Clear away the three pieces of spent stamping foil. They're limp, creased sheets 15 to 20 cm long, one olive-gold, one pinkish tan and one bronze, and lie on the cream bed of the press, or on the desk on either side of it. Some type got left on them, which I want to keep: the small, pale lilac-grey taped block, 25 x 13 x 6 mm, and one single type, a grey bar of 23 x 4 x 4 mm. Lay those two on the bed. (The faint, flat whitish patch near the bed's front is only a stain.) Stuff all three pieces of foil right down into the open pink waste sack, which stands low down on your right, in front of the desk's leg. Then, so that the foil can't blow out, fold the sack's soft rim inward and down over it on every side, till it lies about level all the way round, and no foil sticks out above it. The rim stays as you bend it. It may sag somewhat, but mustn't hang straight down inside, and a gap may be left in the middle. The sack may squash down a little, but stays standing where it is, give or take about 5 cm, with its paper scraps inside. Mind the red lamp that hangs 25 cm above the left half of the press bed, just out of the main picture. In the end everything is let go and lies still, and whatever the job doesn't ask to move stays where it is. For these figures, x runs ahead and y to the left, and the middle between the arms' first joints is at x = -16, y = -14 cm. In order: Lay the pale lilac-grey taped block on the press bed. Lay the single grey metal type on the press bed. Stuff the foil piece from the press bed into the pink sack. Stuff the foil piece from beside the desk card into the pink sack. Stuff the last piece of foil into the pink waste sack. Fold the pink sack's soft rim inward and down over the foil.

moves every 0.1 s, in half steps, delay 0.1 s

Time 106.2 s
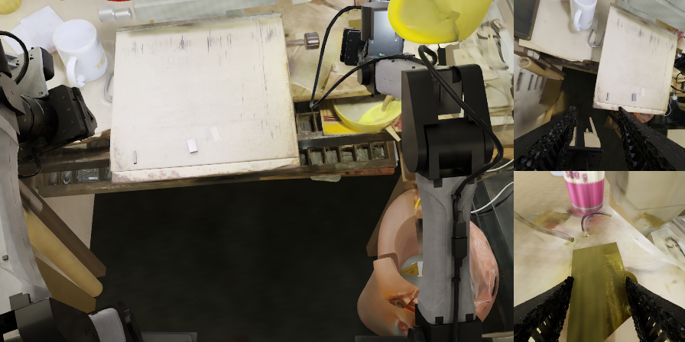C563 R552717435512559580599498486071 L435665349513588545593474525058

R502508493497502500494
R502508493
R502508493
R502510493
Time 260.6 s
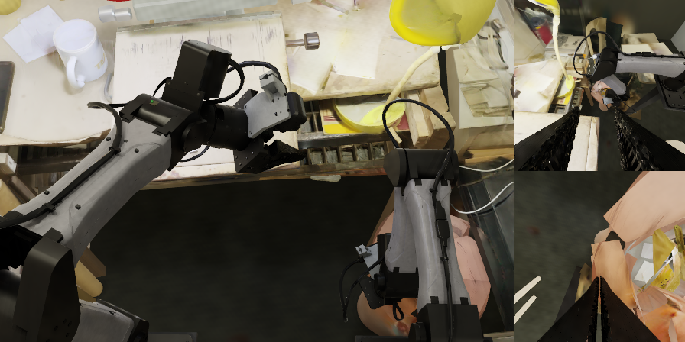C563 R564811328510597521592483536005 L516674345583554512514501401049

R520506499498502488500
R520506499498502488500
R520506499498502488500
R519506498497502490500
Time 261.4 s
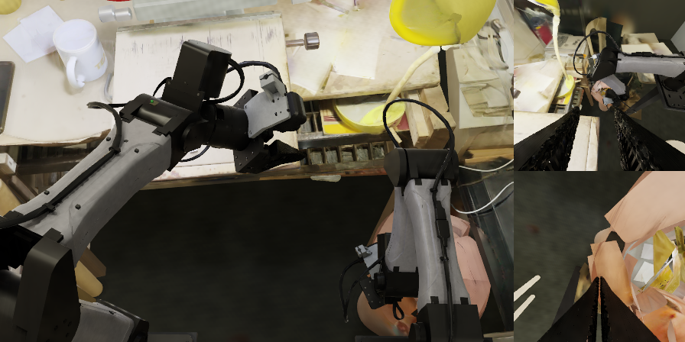C563 R564811328510597521591483537005 L516674345583554512514501401049

R519504498498504488500
R519504498500504490500
R519504498500504490500
R511490494500504490500
R504474489500504490500
R480478472500504490500
R455484457499504493500
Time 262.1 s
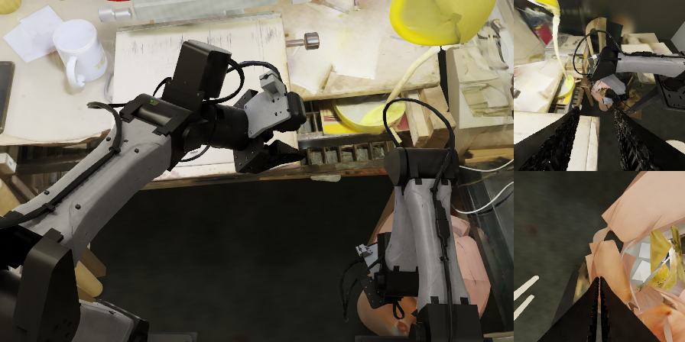C563 R565810328512597520591481537005 L516674345583554512514501401049

R448516462
R465540469502508499500
R490542475503512500500
R517530489503512500500
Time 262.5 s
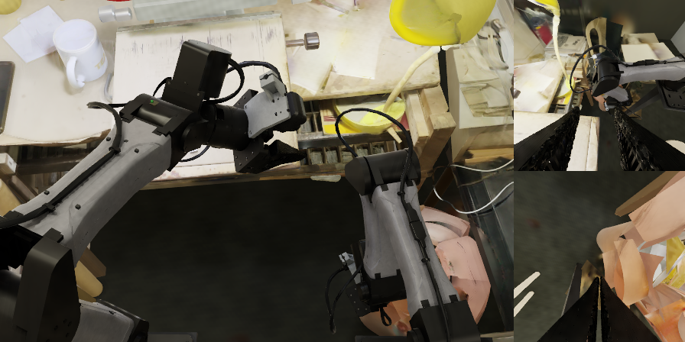C563 R557812324514597520589479540005 L516674345583554512514501401049

R528514500503508500500
R532510510
R521510504
R513508500
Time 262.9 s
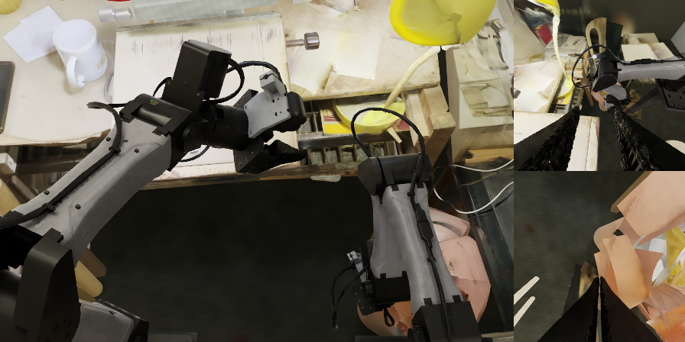C563 R562815325516597520592478534005 L516674345583554512514501401049

R510506500498494501500
R510506500
R510504502
R508504504
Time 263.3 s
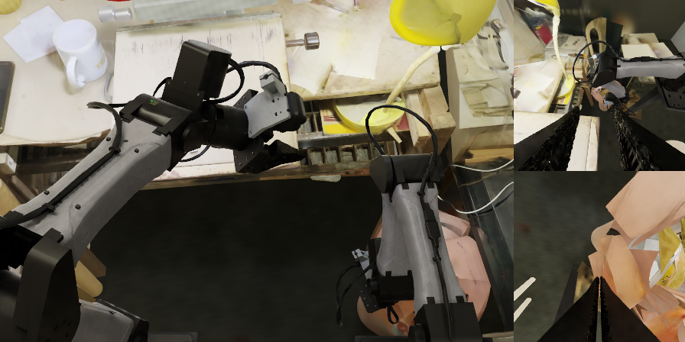C563 R564815327516597520591477534005 L516674345583554512514501401049

R509502505
R505502506
R499500506
R494500505501496504500
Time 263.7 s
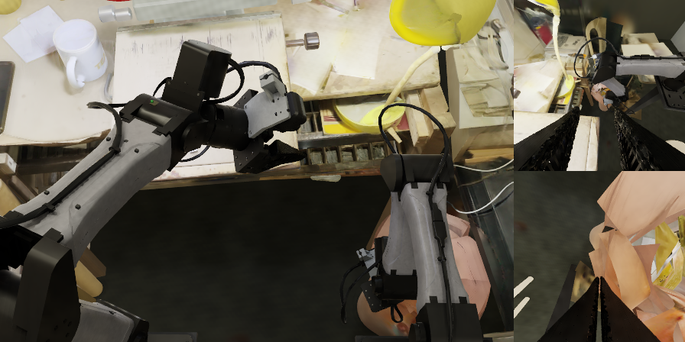C563 R567815327517597519591477534005 L516674345583554512514501401049

R492500506502496506500
R492498506504498505500
R492498506
R492498506
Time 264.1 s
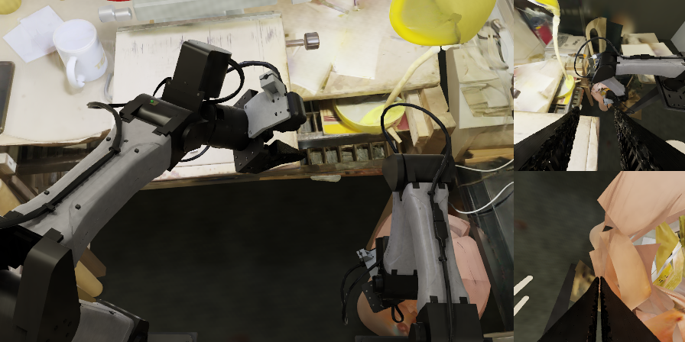C563 R567815327517597519591478535005 L516674345583554512514501401049

R492498506
R494498505
R495498504
R498498504
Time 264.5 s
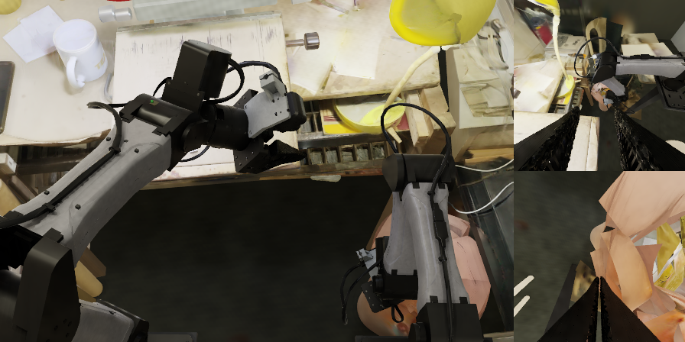C563 R567816327516597519591478536005 L516674345583554512514501401049

R498498504
hold
hold
hold
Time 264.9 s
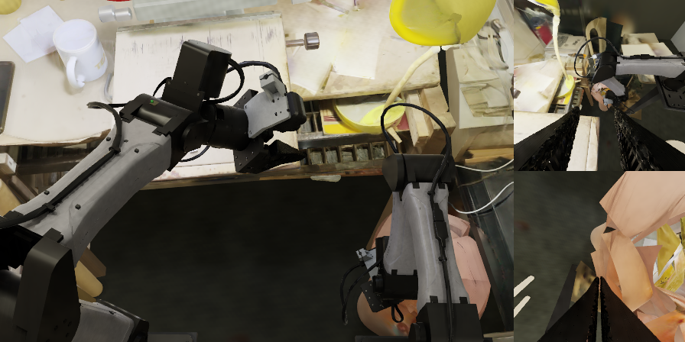C563 R567815327515597519591479536005 L516674345583554512514501401049

hold
hold
hold
hold
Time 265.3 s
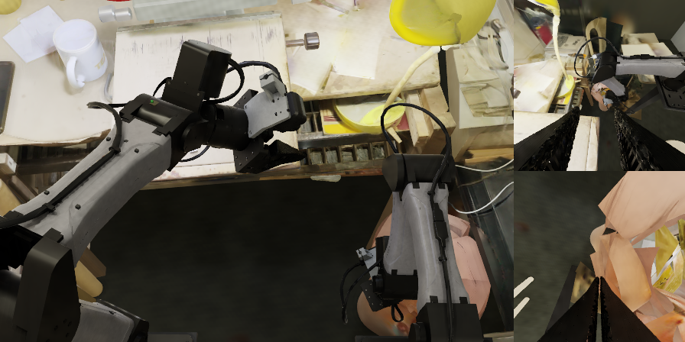C563 R567815328515597520591478535005 L516674345583554512514501401049

R500500497
R479480484
R460462470
R465422477
R486396499
R518378522508512501505
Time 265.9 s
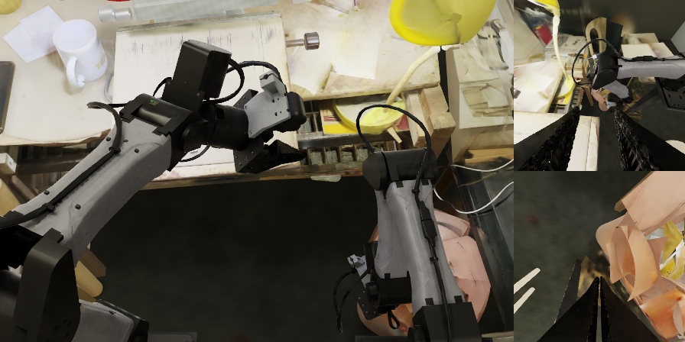C563 R561807321513598517590481540005 L516674345583554512514501401049

R532378530510512502505
R553390521511516507515
R564398509509514511513
R569406503505512516520
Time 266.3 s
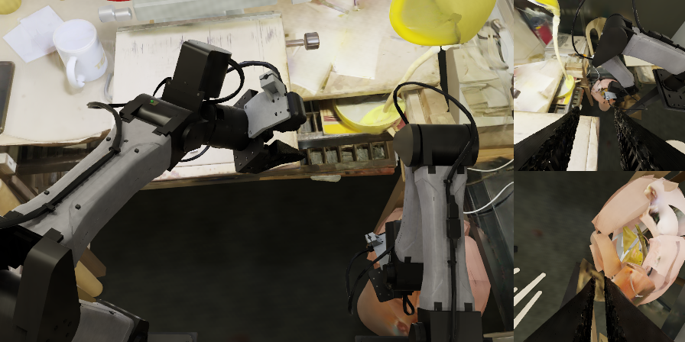C563 R567786327514596523594480529018 L516674345583554512514501401049

R568408501505510519514
R562410501504506520520
R554414490501504523514
R546420480496502527520
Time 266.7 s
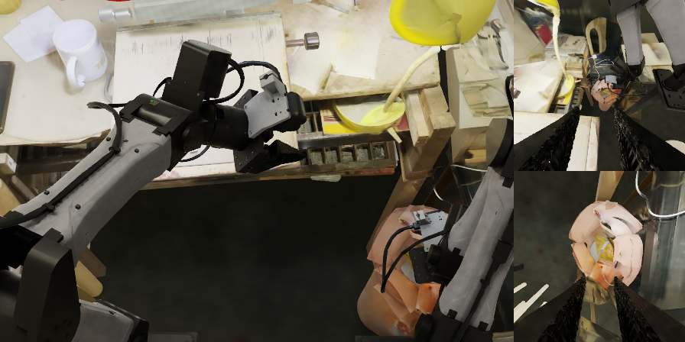C563 R584768333513593533597482513044 L516674345583554512514501401049

R539422476494504531514
R527434473491502530516
R519444482493500529509
R497472487492496525505
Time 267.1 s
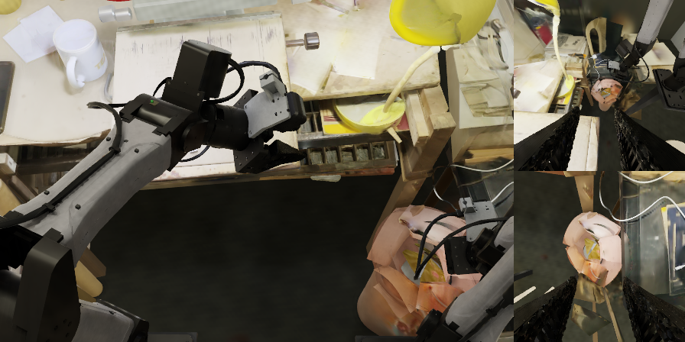C563 R596753332510593536599488505067 L516674345583554512514501401049

R483492485492494522500
R476504486491494518500
R484504493494496512500
R492500499496496508500
